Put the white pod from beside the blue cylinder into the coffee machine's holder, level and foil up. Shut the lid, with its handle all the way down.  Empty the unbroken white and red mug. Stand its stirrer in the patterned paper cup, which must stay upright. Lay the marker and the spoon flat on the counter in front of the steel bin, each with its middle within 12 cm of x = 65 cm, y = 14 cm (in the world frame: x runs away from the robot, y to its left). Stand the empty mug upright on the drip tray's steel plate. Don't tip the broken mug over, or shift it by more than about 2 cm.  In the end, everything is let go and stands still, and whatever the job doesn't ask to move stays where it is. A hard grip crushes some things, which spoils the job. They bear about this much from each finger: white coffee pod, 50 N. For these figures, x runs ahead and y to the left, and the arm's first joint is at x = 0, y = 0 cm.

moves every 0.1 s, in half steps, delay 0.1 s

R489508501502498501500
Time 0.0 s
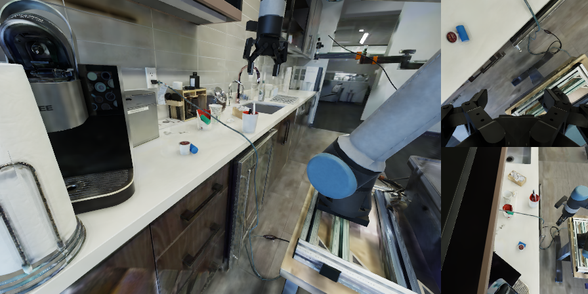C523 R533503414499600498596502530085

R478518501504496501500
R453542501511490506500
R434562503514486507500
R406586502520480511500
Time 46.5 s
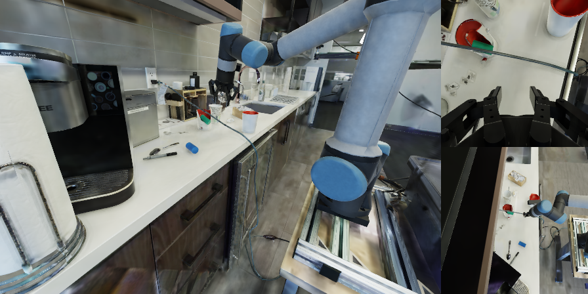C523 R502536465494592540596517476044

R611514608541476478500
R610514605539476478500
R595516592534480480500
R581514578527484484500
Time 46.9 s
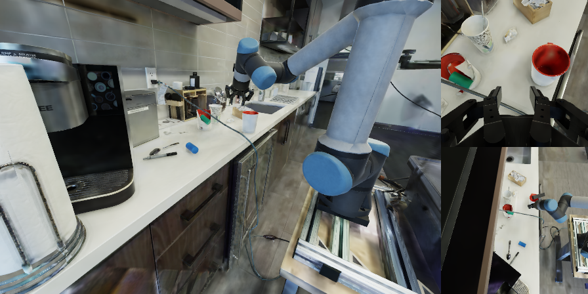C523 R522538485498579562600507494044

R554510552518490489500
R536506536513492492500
R514504513506496496500
R508502507
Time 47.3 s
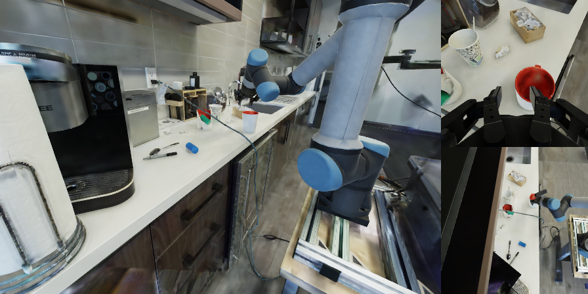C523 R531540494499571570600500502044

hold
hold
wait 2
R498510506500500500495
R499522510500500500495
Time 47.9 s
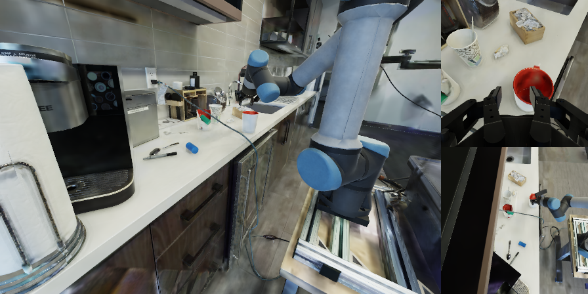C523 R532540495499571571600500502044

R497544527500500500487
R498560537500500500491
R498558542500500500492
R500544538
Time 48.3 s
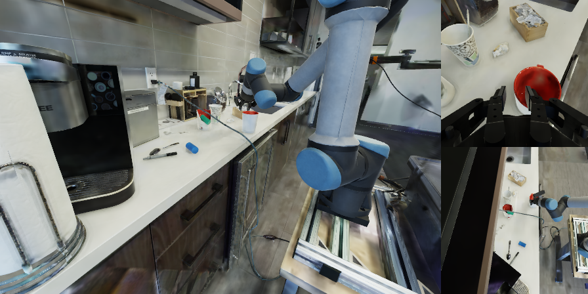C523 R531549499499571570600499502030

R500528530
R500524525
R499512515500500500490
R499504508500500500490
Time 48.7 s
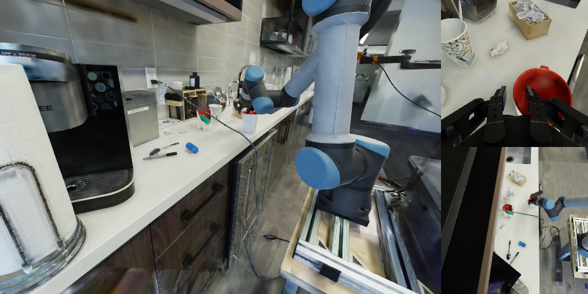C523 R531554504499571570600499502030

R499498502502500501471
R499498502502500501480
R499500502500500500481
R500500500500500500493
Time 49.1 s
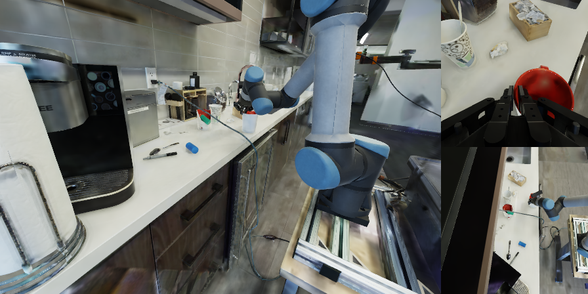C523 R531554505499571571600500502008

R500500500500500500492
R500500500500500500492
hold
hold
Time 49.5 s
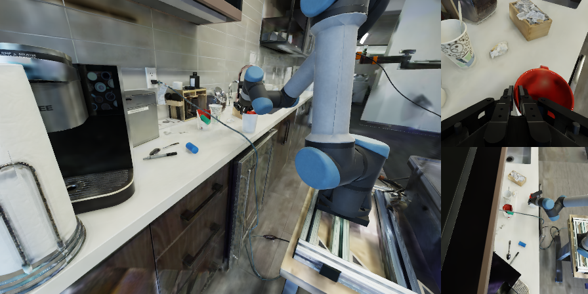C523 R531554505499571571600500502008

hold
R501488498
R501474498
R495442490500496500492
R489418482502492501492
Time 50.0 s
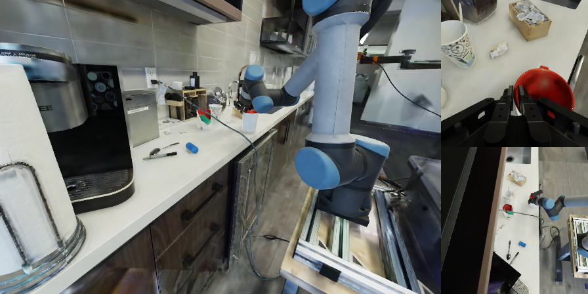C523 R531552505499571570600499502008

R473412450502478501492
R458424424502468501492
R442440391502454501492
R435450376502450501492
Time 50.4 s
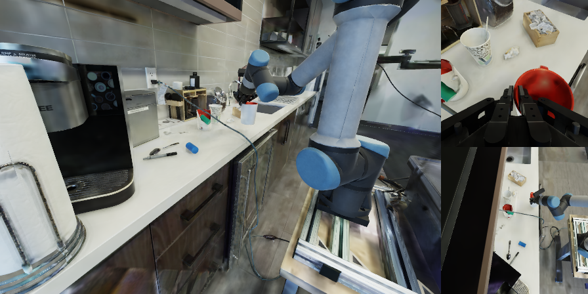C523 R526539495489571569599499517008

R430462364503446499492
R431466362503446499492
R431474360503448499492
R432478358502448501492
